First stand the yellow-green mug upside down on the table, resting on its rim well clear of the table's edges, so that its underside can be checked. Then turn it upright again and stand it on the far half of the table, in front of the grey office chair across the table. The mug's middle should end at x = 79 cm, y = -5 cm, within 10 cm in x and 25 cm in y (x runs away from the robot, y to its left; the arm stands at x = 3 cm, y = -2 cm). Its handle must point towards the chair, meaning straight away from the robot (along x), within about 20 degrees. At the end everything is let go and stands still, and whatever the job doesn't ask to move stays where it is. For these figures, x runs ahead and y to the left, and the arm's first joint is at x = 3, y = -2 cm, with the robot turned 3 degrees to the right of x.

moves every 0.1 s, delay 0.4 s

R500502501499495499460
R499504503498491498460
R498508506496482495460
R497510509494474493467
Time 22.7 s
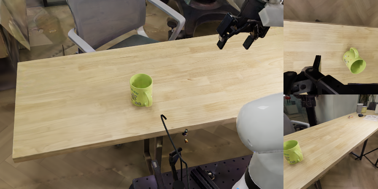C546 R563644434471596501410473465085e594548318

R496513514492465489476
R496516518491459487485
R495519521491455485495
R494521522492453484500
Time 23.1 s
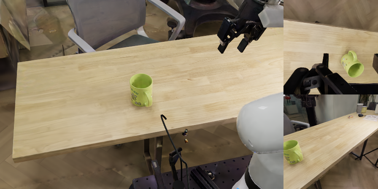C546 R562646434473596498413474458060e594546322

R492522522494452484500
R490522521496452484500
R487522520498452484500
R485522521500452485500
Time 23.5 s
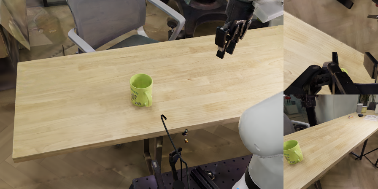C546 R560651437488598484433480429040e592541337

R482522522502451486500
R481523522504451487500
R478524521505451489500
R477525519506451490500
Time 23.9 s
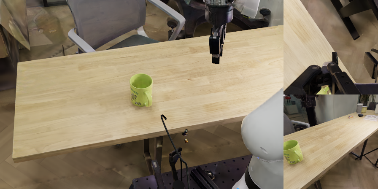C546 R556659441515597482476486404040e584539353

R475527516507451491500
R474528513507451492500
R472528511507451494500
R470528510507451495500
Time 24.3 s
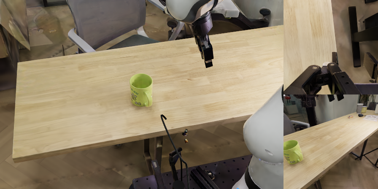C546 R551666446532595496517490402040e578539359

R468528508507452497500
R467528507507452498500
R466528505506454499500
R467528505506456500500
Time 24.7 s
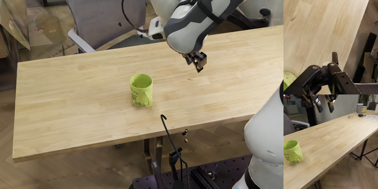C546 R544674451536591521561494421040e574539363

R469527504505460501500
R470526504504463501500
R470524505503466502500
R469523507503468502500
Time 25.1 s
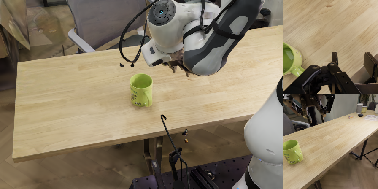C546 R534682454523587544591497459040e571541368

R468523506502469503500
R467523505501470503500
R466522503500472503500
R466521501499475502500
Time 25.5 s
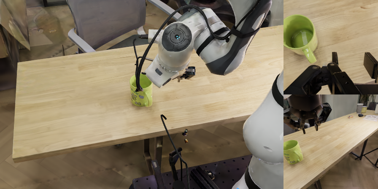C546 R526689454503584554600497498040e567543375

R471517499498481502500
R476514499498485502500
R484508500498491501500
R491504501498496501500
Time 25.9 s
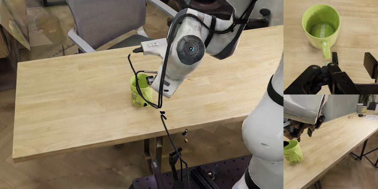C546 R517695454485582555595498530040e562547383

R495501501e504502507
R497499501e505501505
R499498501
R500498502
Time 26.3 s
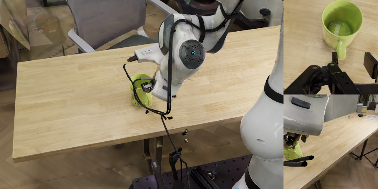C546 R511699454476582552590498544040e559550388

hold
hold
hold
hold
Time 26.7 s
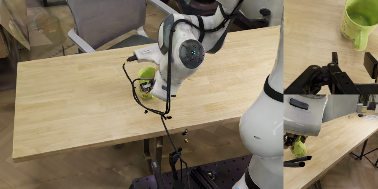C546 R511699454476582551590500544040e560550389

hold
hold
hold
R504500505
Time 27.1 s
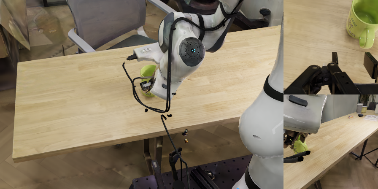C546 R510699454475583550590500544040e560550390

R507499511
R515497523501501500500
R521496532501501501500
R521502534503504503500e520507518
R519508532505506504500e521509521
R511525522505506504500
R504539514504503502500
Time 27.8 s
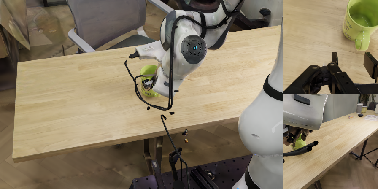C546 R514698459476582551589498545040e562551391

R496547508
R491549506e508534543
R491545508e511535542
R494542511
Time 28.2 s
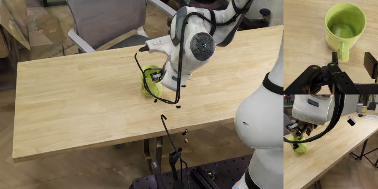C546 R520701467476580555592499540040e566553396

R497536513
R495531513
R493523511e512525523
R493517509e514521519
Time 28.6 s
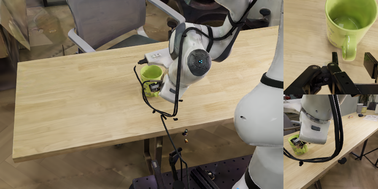C546 R518713467475579556591500541040e568561407

R497511507
R501508505
R501504503
R499502502
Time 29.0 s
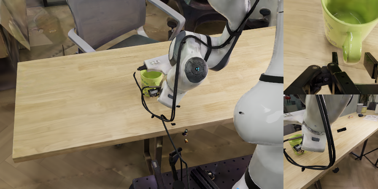C546 R516722470475579555591500541040e571569415

R498500501502502500460
R499500500502502500460
R501501499501502499462
R502501498500501499472
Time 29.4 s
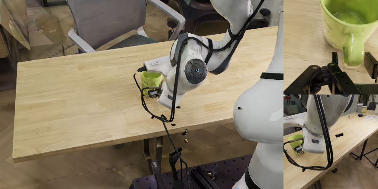C546 R517724472474580555591501541040e574571417

R502501497500500499481
R502501497500500499483
R502501497500500499483
R502501497500500499483
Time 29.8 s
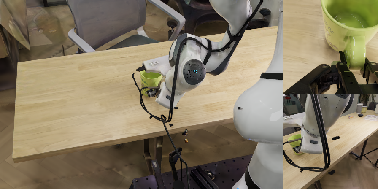C546 R516724472475579556592501540019e573572417

R502501497
R502501497
R502501498
R502501498
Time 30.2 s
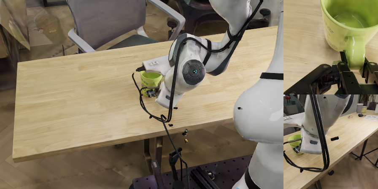C546 R516724472475579556592500540018e573572417

R502496498
R502492498
R501479501500500500490
R499466505e510479484
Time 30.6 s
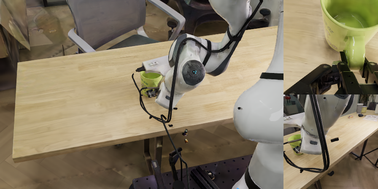C546 R516724472476579557592500540018e573571417

R495449515503500501490e511472477
R491433524505499503490
R490430530506499503490
R490432531506499503490
R491445527505499502490
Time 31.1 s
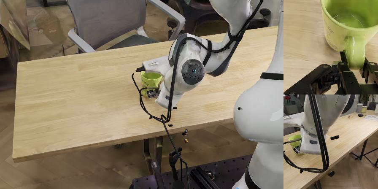C546 R516723471477580556592500539018e574570416

R490456523503499502490e507485485
R492469517502499502490e508491491
R494478514
R496483512
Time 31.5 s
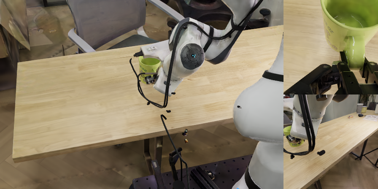C546 R514709477476577559592499539018e575564411

R496484512
R494484511
R494484511
R495485510
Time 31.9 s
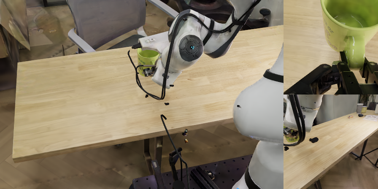C546 R513704479476577560592499539018e576561408

R497488508
R499492505
R500496501
hold
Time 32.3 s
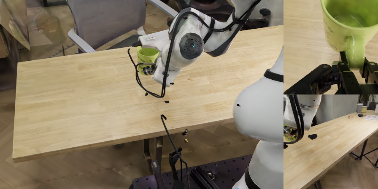C546 R512702481474576560592500539018e577561408

R500501498
R501501498
R501501498
R501501498
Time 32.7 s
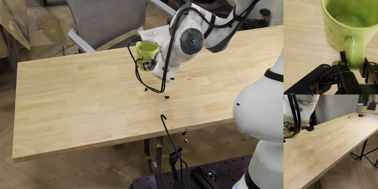C546 R512700482474576560592500540018e577560407

R501501498
R501501498
hold
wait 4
R501499502501503500490
